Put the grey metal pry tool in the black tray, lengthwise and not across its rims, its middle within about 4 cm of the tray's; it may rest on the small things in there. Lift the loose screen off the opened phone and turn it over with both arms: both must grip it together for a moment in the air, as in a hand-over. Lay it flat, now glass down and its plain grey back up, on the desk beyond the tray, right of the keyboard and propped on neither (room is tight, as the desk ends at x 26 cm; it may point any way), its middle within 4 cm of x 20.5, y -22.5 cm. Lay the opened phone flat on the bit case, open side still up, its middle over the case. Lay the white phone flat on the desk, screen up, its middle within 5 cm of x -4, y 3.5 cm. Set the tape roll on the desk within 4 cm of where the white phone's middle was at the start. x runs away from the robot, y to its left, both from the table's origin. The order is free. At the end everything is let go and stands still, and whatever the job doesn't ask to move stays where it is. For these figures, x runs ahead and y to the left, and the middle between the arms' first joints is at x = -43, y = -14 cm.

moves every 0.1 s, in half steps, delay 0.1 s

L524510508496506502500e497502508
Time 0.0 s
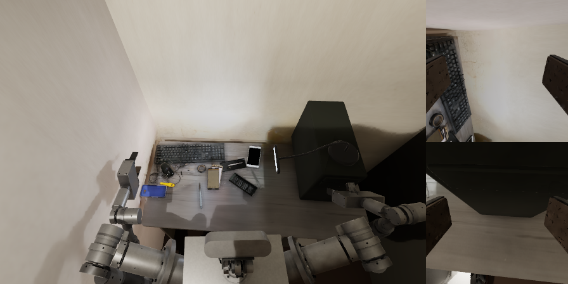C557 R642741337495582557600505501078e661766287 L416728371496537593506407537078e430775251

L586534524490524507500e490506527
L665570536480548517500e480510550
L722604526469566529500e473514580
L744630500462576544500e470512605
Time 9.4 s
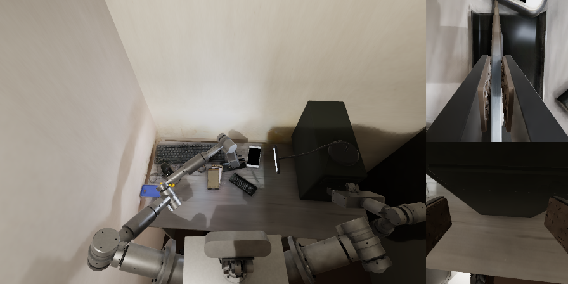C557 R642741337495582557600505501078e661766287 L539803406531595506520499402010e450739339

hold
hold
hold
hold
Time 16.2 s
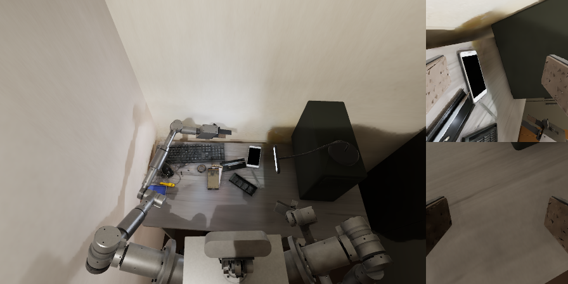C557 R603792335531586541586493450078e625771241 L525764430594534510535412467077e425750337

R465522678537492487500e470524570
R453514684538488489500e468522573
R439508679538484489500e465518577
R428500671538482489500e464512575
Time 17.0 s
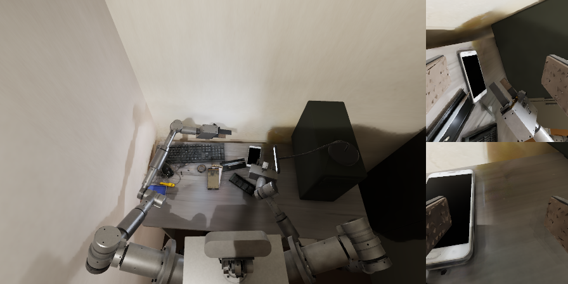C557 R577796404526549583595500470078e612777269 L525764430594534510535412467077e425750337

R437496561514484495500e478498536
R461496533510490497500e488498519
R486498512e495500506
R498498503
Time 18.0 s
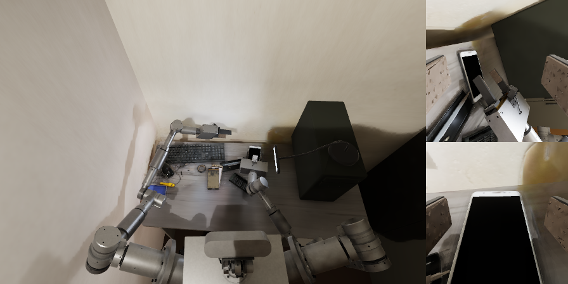C557 R565796416520540589598497479078e607777278 L525764430594534510535412467077e425750337

R492512517495500486500
R496514512496500485500e504498535
R498514506498500486500e511500528
R496512502498498489500
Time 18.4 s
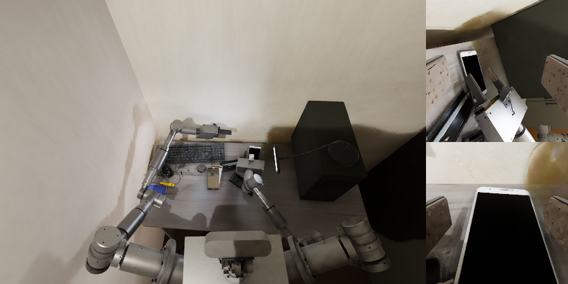C557 R563799418524541588597487480078e605776283 L525764430594534510535412467077e425750337

R509510502
R517508500500500500500
R516506499500502503500
R511502498
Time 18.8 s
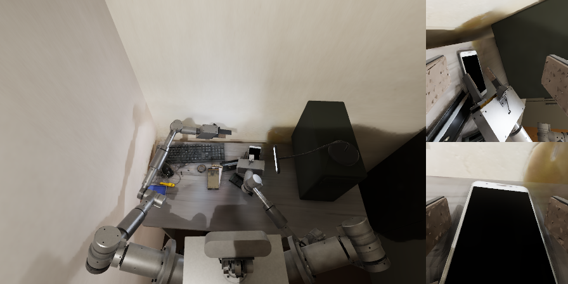C557 R565801419525541588597484480078e607777284 L525764430594534510535412467077e425750337

R507502498503500510500
R507506498504500518500
R506510499502500517500
R504508498502500514500
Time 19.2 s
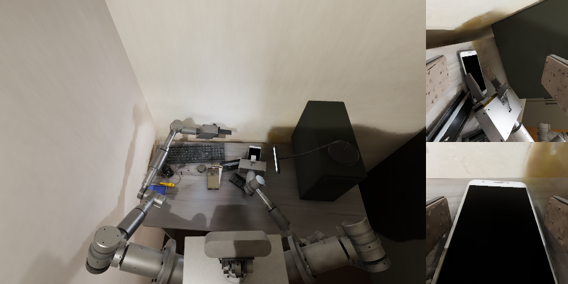C557 R566802418521541589598494480078e609777282 L525764430594534510535412467077e425750337

R503506500502500511500
R503504500501500508500
hold
hold
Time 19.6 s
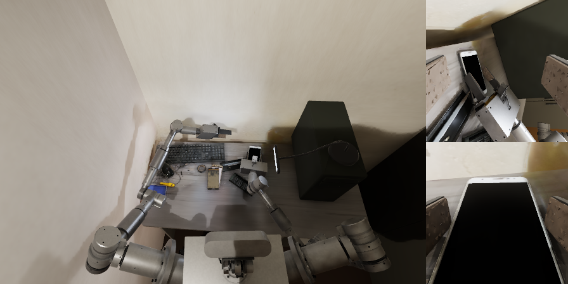C557 R566803418518542589598500480078e610777281 L525764430594534510535412467077e425750337

R500500500500500500485
R500500500500500500485
R500500500500500500487
R500500500500500500487
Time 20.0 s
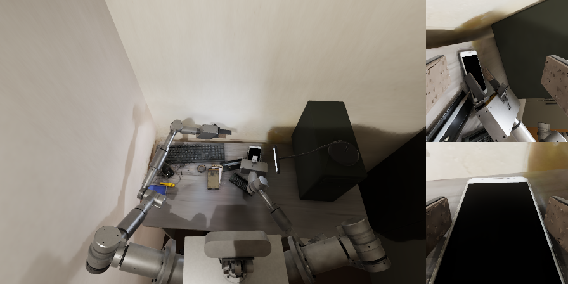C557 R566803418518542589598500480077e611778280 L525764430594534510535412467077e425750337

R500500500500500500487
R497488500
R493478500
R496484499
R497480500
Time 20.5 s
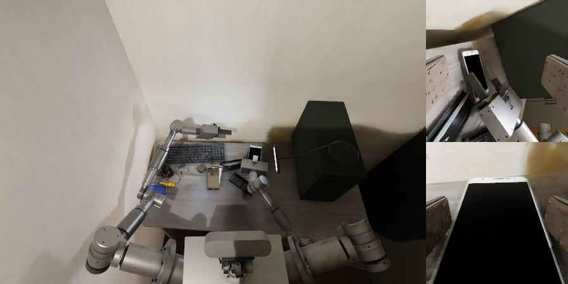C557 R567801418519542589598500480077e610777281 L525764430594534510535412467077e425750337

R497474500
R499472502
R499472502
R500484500
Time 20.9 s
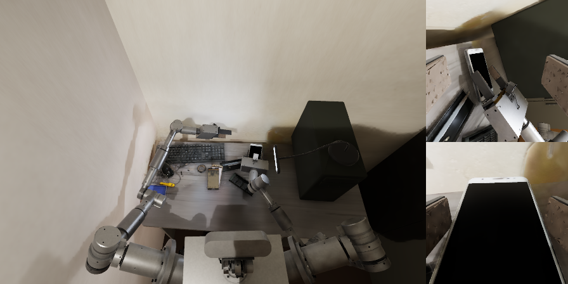C557 R567796418519542589598499480077e610777281 L525764430594534510535412467077e425750337

R498496499
hold
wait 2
R465494497500492503490e500500503
R380486480501472506490e496500512
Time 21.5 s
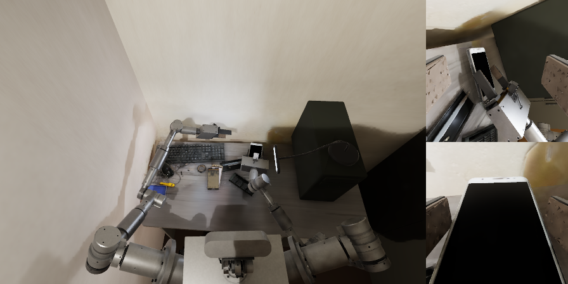C557 R565795418517542589598500481077e609777282 L525764430594534510535412467077e425750337

R278476447502450507490e489498524
R210468401502432507490e484496538
R190468354503422502490e481494546
R213478319503422500490e478492546
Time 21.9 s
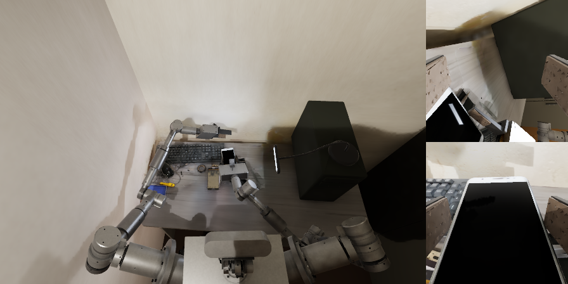C557 R518790403481541589598504520077e608777287 L525764430594534510535412467077e425750337

R263492309502430497490e479492544
R330502333502444494490e483492537
R406506392504466495490e490494523
R465502457501488498490e496498509
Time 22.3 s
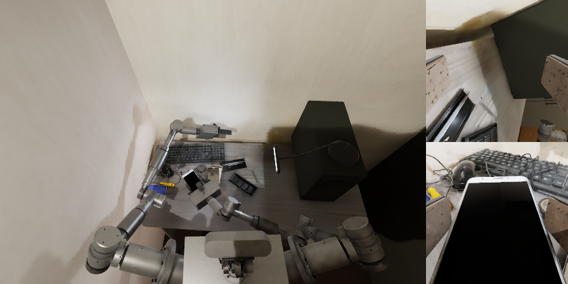C557 R471789364442541571577501563077e604775295 L525764430594534510535412467077e425750337

R493500492
hold
hold
hold
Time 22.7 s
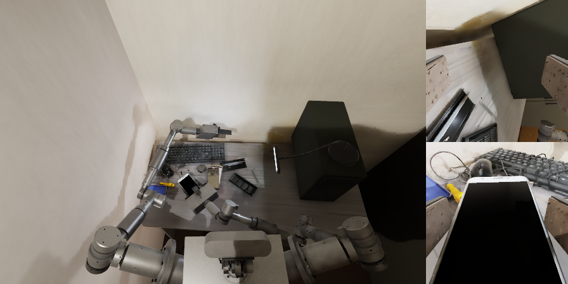C557 R471789363442541570577501564077e603775295 L525764430594534510535412467077e425750337

R502512501
R503524502
R502518501
R500518500
R500522500
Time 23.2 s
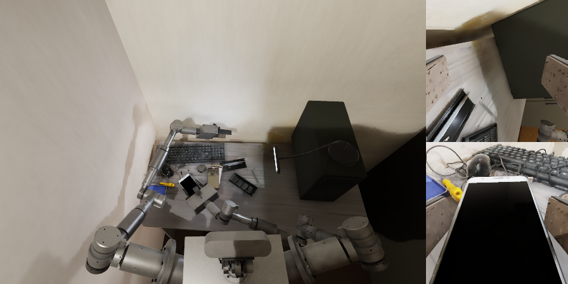C557 R471792364442541570577501564077e604775295 L525764430594534510535412467077e425750337

R501526498
R501528498
R500516500e504498511
R498514499e503498512
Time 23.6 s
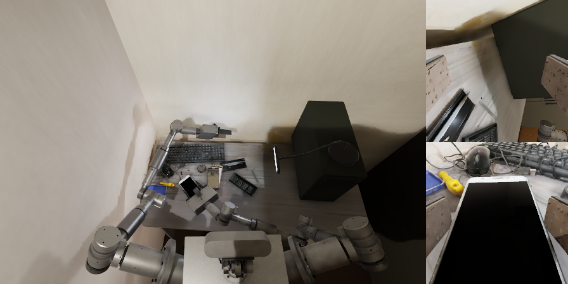C557 R471797364442541570577501564077e604776294 L525764430594534510535412467077e425750337

R498518499
R498516499
R498512499
R497514498
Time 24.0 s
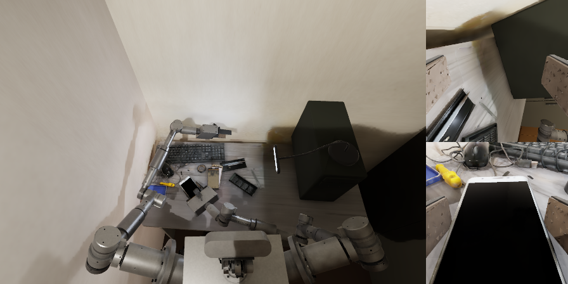C557 R471800364442541570577501563077e605775295 L525764430594534510535412467077e425750337

R497512498
R498508499
R500504500500500500514
hold
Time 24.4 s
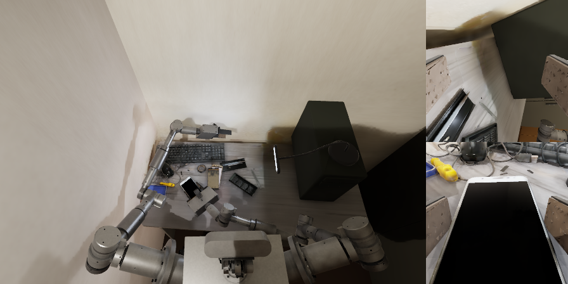C557 R471803365442541571577500563077e605776295 L525764430594534510535412467077e425750337

hold
hold
hold
hold
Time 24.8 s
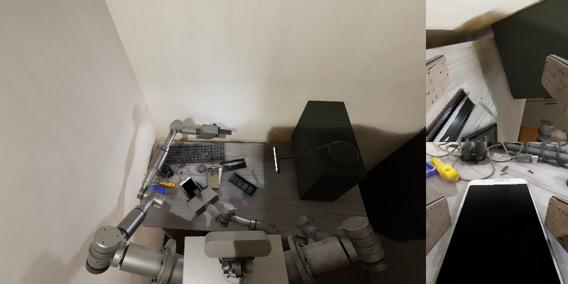C557 R471803365442541571577500563078e605775295 L525764430594534510535412467077e425750337

R502490501
R500480503
R500476503e504496518
R503478502e506496519
R500476503
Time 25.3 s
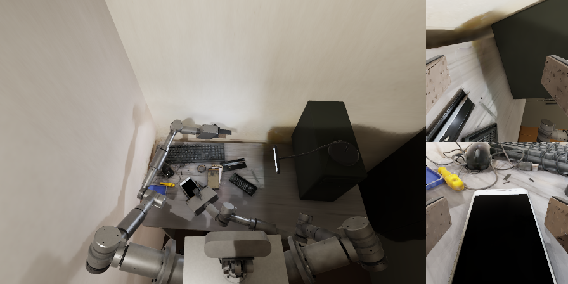C557 R470797364441540570577501564078e605775297 L525764430594534510535412467077e425750337

R502480501
R502488501
hold
hold
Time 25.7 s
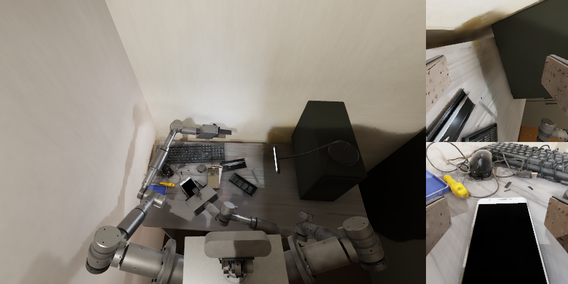C557 R470795363441540570577501564078e605775298 L525764430594534510535412467077e425750337

hold
R508500523500502497500e498498503
R527496575495510494500e491496508
R550494624490516490500e481490516
R563494639486518492500e478488519
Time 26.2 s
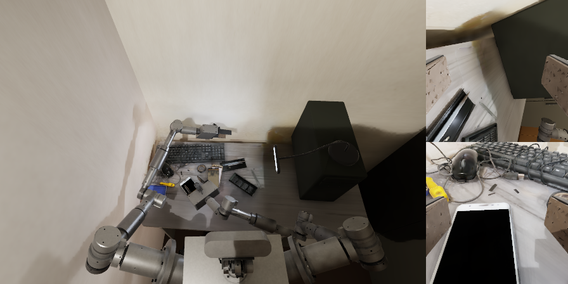C557 R474794374446544571580499561078e603774299 L525764430594534510535412467077e425750337

R560496620485516494500e480488517
R540498577488510496500e484492511
R515498531496504499500e494496505
R505500506
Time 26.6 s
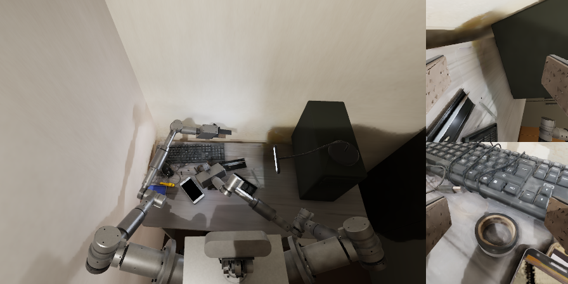C557 R486794396456553572585500552078e600772303 L525764430594534510535412467077e425750337

R500500500
hold
hold
R493508502499500502490
R488518506499500502490
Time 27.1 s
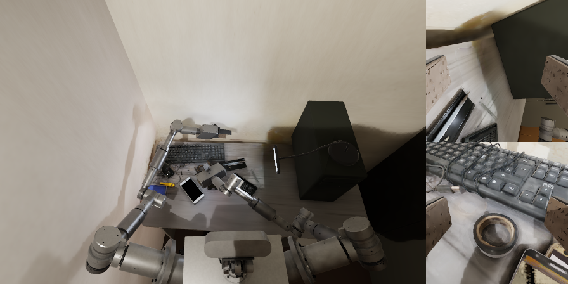C557 R485795397455553572585500552072e600772303 L525764430594534510535412467077e425750337

R491514506
R496516502
R497524500
R499516502
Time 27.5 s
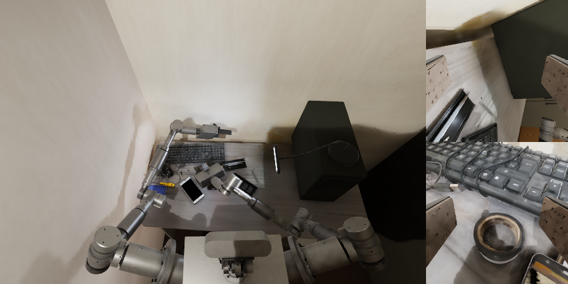C557 R484798398455553572585501552069e599772303 L525764430594534510535412467077e425750337

R500514500e507498510
R500516500e509498512
R500514500
R500510500
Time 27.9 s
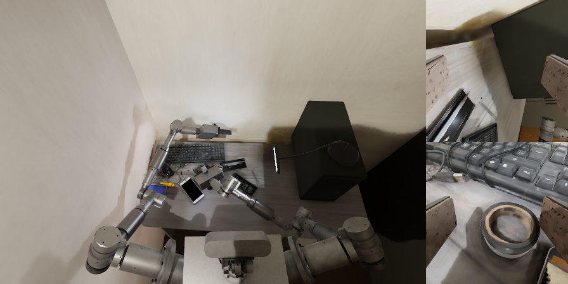C557 R482801396454552572585501553069e600772304 L525764430594534510535412467077e425750337

R500506500499500502470
R502502501499500502470
R502500501500500500487
hold
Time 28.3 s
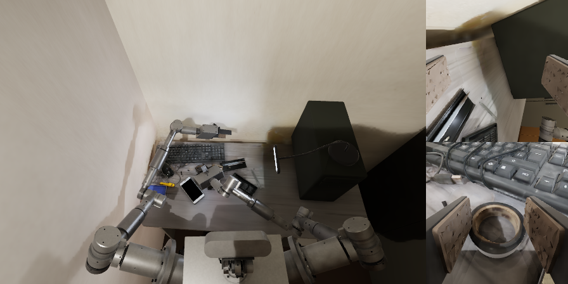C557 R482801397454552572585502553042e600772304 L525764430594534510535412467077e425750337

hold
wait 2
R500490500
R500478503
R500480503
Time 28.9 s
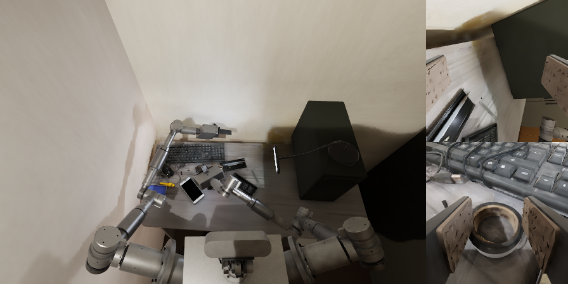C557 R483801396454553571585502553039e600772304 L525764430594534510535412467077e425750337

R500480503
R499476502
R499472502
R500472500
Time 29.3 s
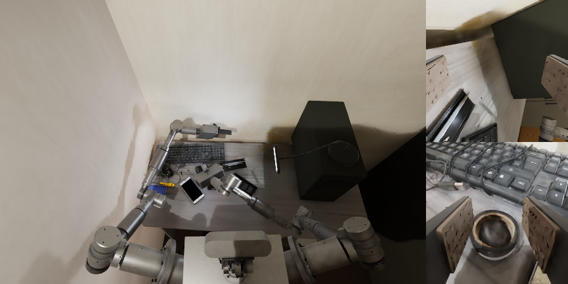C557 R483797396454553571585502553039e600771305 L525764430594534510535412467077e425750337

R500472500
R500472500
R499482502
R499494502e502496511
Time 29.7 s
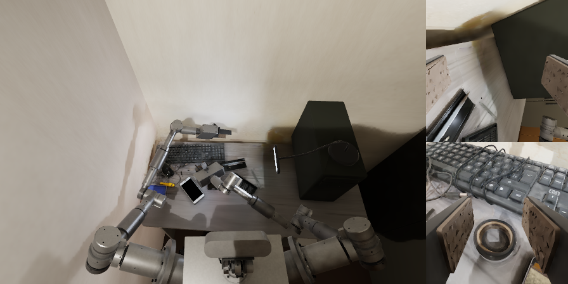C557 R483791396454553571585502553039e599771306 L525764430594534510535412467077e425750337

Re503498510
hold
hold
hold
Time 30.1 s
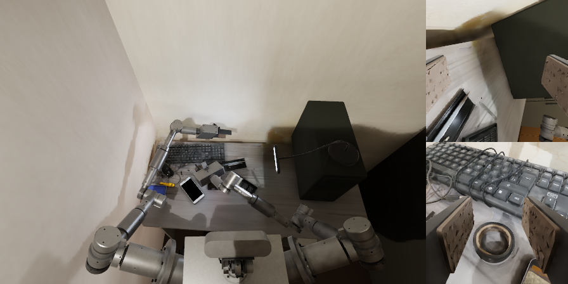C557 R483791397454553572585502553039e600770307 L525764430594534510535412467077e425750337

R497508500501496498530
R497516500501492498530
R499520502500490500514
R499512502500494500500
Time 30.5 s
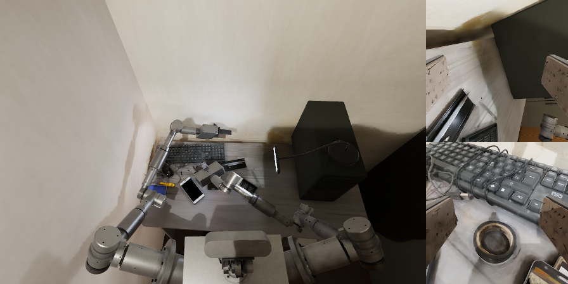C557 R482793397452553570583501556069e601770308 L525764430594534510535412467077e425750337

R500512500500496500500
R497514500500494500500
R496514499500494500500
R499512502501494498500
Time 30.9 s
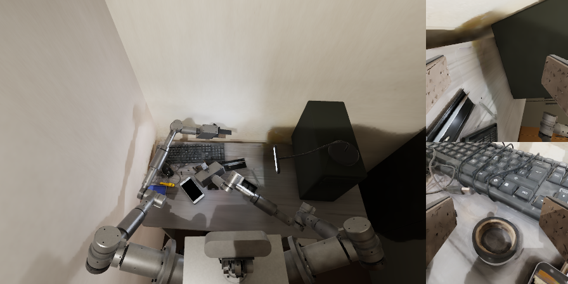C557 R482796397449553568580501559069e603770309 L525764430594534510535412467077e425750337

R498510499
R498510499
R498508499
R498508499
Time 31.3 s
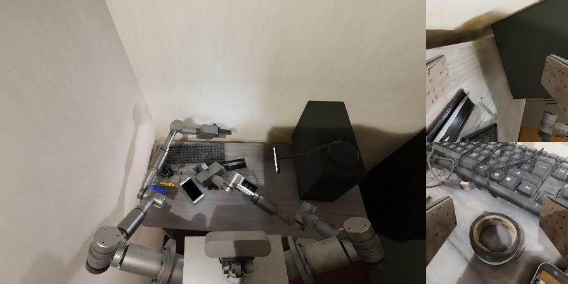C557 R482798397448553567579500561069e605771310 L525764430594534510535412467077e425750337

R498508499
R498506499
R498504499
R498504499
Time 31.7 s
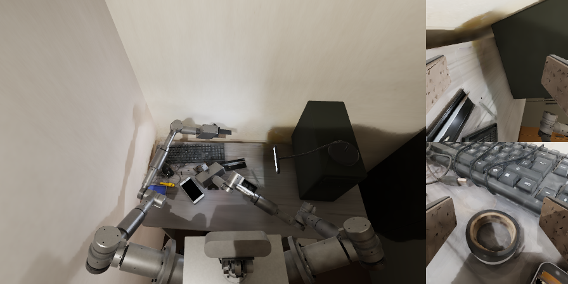C557 R482799397448553567579500561069e605771310 L525764430594534510535412467077e425750337

R498504499
R500504500
R500504500
R500504500
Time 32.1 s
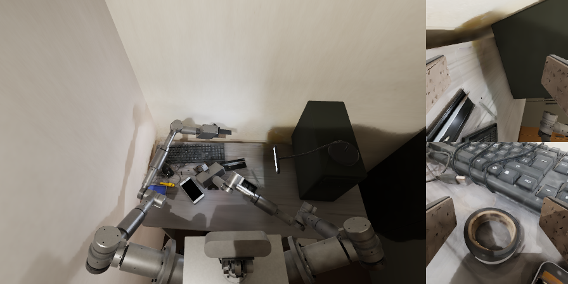C557 R482800398448553567579500561069e605771310 L525764430594534510535412467077e425750337

R500506500
R498506499
R498504499
R500504500
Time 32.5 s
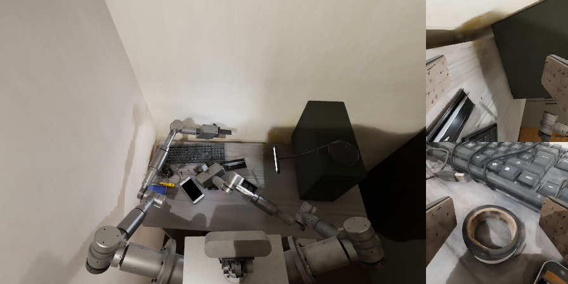C557 R482801398448553567579500561069e605771309 L525764430594534510535412467077e425750337

R502504501
R500504500
R498504499
R500502500499500502471
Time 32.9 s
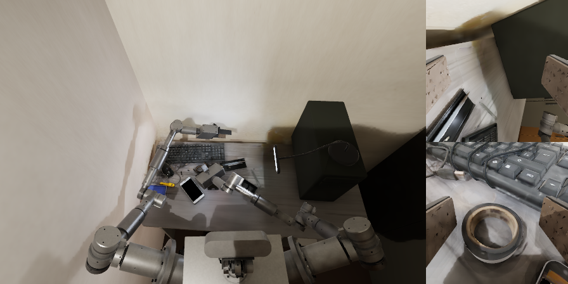C557 R482802398448553567579500561069e605771309 L525764430594534510535412467077e425750337

R500500500499500502471
R500500500500500500488
R500500500500500500491
R500500500500500500491
